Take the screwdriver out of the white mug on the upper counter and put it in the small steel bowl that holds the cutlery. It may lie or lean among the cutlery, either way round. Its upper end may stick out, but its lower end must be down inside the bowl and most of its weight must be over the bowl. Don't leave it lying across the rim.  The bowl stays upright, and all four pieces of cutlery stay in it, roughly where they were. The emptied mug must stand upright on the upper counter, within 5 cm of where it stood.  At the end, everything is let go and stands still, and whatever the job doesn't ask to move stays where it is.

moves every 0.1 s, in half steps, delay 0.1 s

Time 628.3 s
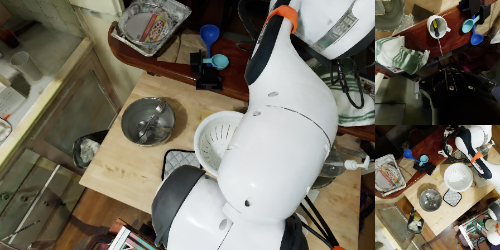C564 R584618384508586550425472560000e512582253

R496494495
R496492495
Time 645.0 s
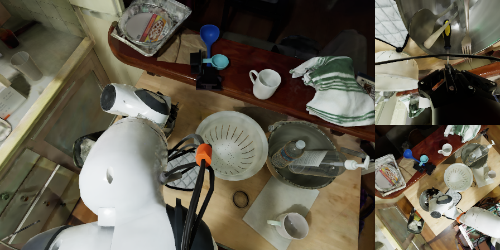C564 R487687360544582536448490585006e481568242

R494508513
R494508513
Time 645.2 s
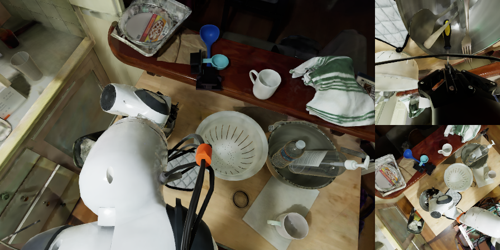C564 R487687360544582537448490585006e481568242

R495508510
R497506510
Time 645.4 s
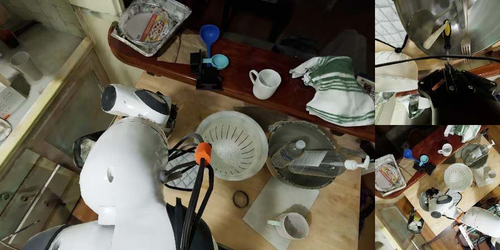C564 R487687360544582537448489585006e481568242

R500500500
R500500500
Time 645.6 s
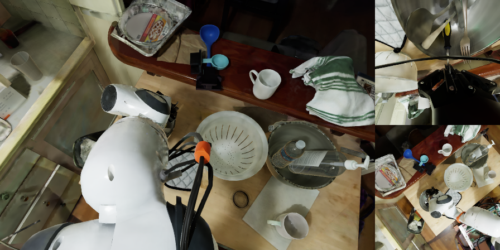C564 R487687361543582538448489585006e481569242

hold
hold
R499498498500500500524
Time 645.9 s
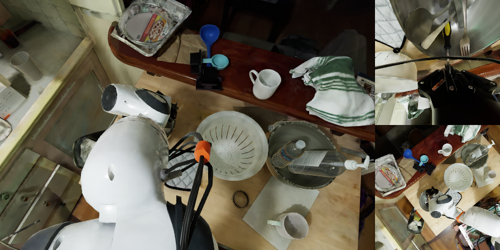C564 R487687361543582538448489585006e481569242

R499496498500500500524
R495484493500500500522
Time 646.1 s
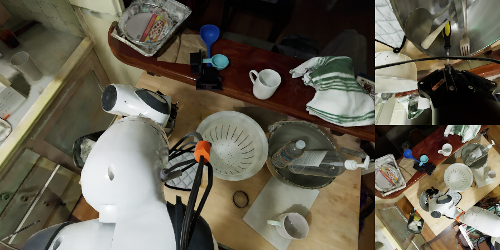C564 R487687361543582538448488585017e481569242

R492470490500500500513
R482442481500500500510
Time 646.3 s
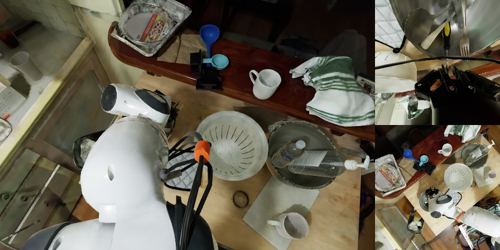C564 R486687361543582538448488584030e481568242

R476416471497500499506
R468390457497500499523
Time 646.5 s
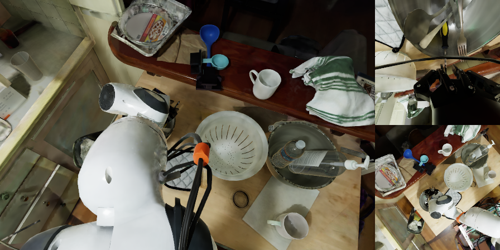C564 R485683362542581539448486584036e480567240

R466372445495500498519
R469374437494500496531
